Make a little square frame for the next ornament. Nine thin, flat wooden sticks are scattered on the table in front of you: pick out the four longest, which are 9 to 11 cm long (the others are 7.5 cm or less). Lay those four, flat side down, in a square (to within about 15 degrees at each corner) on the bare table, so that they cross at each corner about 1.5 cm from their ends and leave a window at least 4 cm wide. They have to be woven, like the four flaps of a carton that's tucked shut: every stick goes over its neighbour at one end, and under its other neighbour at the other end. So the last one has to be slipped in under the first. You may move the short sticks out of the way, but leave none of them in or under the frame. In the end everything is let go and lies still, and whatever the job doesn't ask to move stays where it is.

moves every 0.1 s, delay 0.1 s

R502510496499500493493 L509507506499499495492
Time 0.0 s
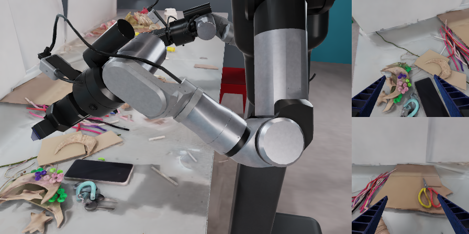C531 R455588525403525505505499600104e587581520 L430592391427558536546503589104e537578358

R505519492498500487493 L517514512498498491492
R507520488497501485486 L522515518497499489487
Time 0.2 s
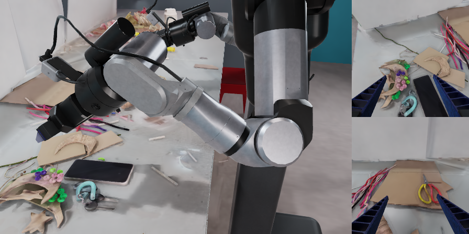C531 R456592524406532505505500600100e586582521 L432594392430563534544501590098e537578358

R510522487497501483489 L526516519497498487490
R505511491498500490495e487500511 L515508512498499493495
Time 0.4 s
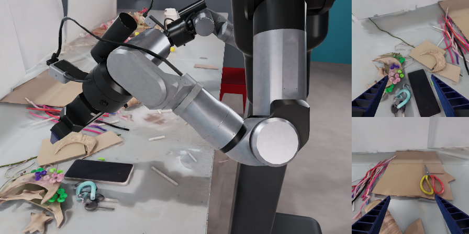C531 R458597522410544505506501600091e582583521 L437598395435570531542499591090e536579359

R508506491498500490490e485499514 L516506512498499493490
R516511489499500484490 L525511514497497488490
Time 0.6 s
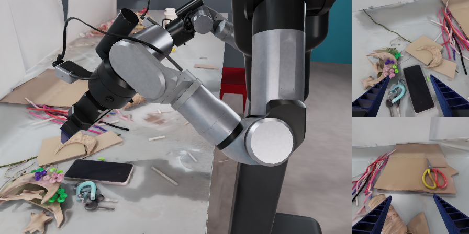C531 R460600520414552504507503600086e579583522 L441600397439574529541498591085e534579360

R519502485498501483485 L530504519497498487485
R521495485497501483490 L530497518497498487490e477490492
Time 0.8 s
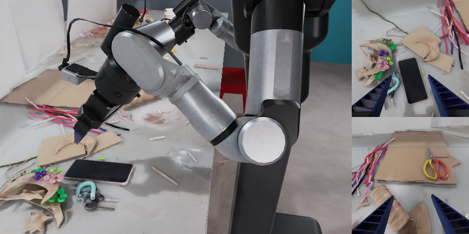C531 R464603518422563504508503600077e574583524 L447602400446580526539496592076e532579361

R523493485497501483486e459496512 L530495516496498488486e474486489
R524495487498502483490e459493515 L532498515495498488490
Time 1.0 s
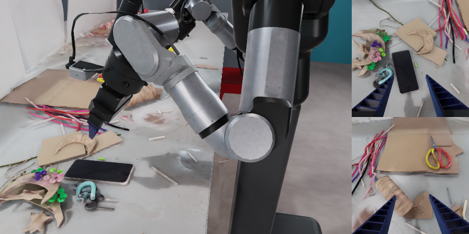C531 R470602514432573503510504599068e566583525 L454602404454586523536494593067e527577359

R513496493500500491494 L518498510497500494494
R515498492500500490490 L518500508496500494490e480474479
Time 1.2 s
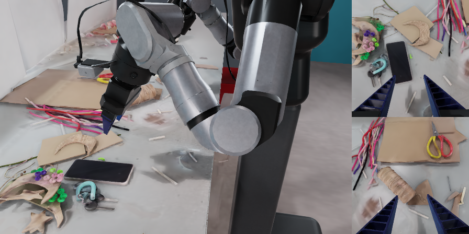C531 R474601512440580503511505599061e558581529 L459601407460589520534494594060e521573356

R528502490499501484490e462438583 L529502511496497489490e470462475
R520501498502500488495e470449558 L519501507497500493495
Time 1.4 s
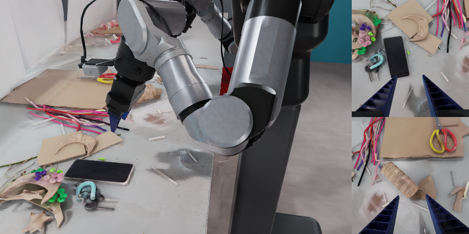C531 R478602509447585501513507599054e554575539 L464602409466592517531494595053e517568352

R520502498502500489490e476462530 L519502508497500493490
R529505490499501485490 L529505511496497490490e473474497
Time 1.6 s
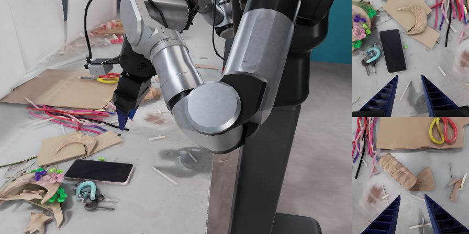C531 R483602508455589502514505599049e547565550 L468602410471594515530494595049e512562350

R519502494500500490494 L520503507496499493494e478476496
R519503494500501490490e483478509 L519503507496499493490
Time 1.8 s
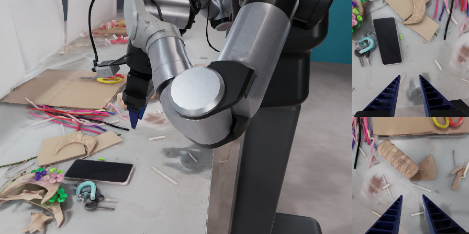C531 R489603506464593501515504599042e543559553 L474603412477597512527495596041e507558349

R529506491500502485490e481475508 L526506509496497491491
R521504494501501489495 L522505508497499493495
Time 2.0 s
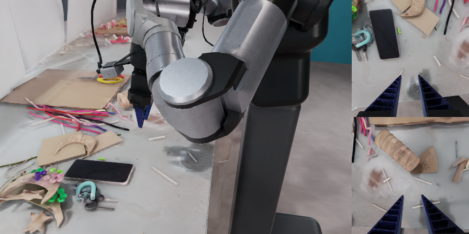C531 R494604504473596501516504599036e540556555 L479604414483598509525496597035e504555351

R517504495500501491491 L517504505497499494491e486488505
R519505493499501491492e492490502 L517504505497498494491e486489506
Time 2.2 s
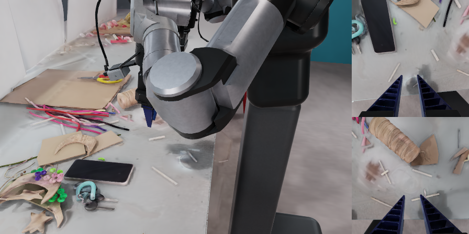C531 R499605503481598501517502598031e537553555 L483605415488599507524496597031e501554352

R517504495500500492495e492488503 L515504505497499495495
R513503497500500494500 L513503504498499496500
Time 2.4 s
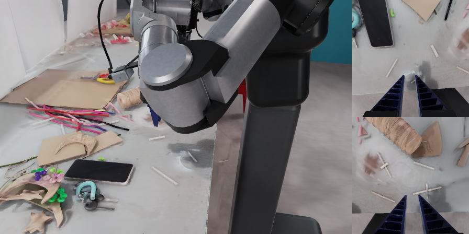C531 R503606501488599501518502598026e535551555 L487606416492600504522498597024e498552353

R510503497500501495494 L510503503498499496494e491490503
R509502497500501495494e494487503 L508503503498499497494e489485501
